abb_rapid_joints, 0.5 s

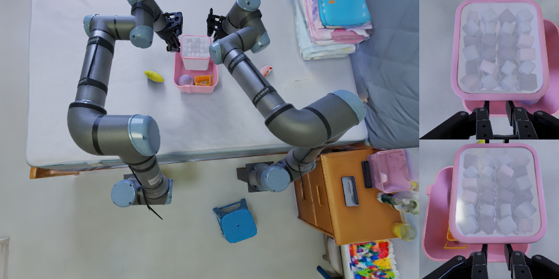R joints -66 -113 -83 -64 108 -59, 649 -108 226, 4 35 -93, 99 -11 0, 27. L joints -95 -119 -71 -80 69 91, 670 57 224, -3 -35 -93, -99 11 0, 27. Camera 90 -6 1091, 13 -5 -99, -9 -100 4
T_ROB_R: MoveAbsJ [-66.4,-112.8,-83.0,-63.5,108.0,-58.6], vmax, fine, tool0;
T_ROB_R: g_MoveTo 26.6;
T_ROB_L: MoveAbsJ [-94.7,-118.8,-71.1,-80.4,69.2,91.3], vmax, fine, tool0;
T_ROB_L: g_MoveTo 26.6;

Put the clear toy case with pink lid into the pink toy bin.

T_ROB_R: MoveAbsJ [-66.3,-114.6,-86.5,-58.4,108.3,-58.5], vmax, fine, tool0;
T_ROB_R: g_MoveTo 26.4;
T_ROB_L: MoveAbsJ [-94.9,-120.0,-75.0,-75.3,69.1,91.4], vmax, fine, tool0;
T_ROB_L: g_MoveTo 26.2;
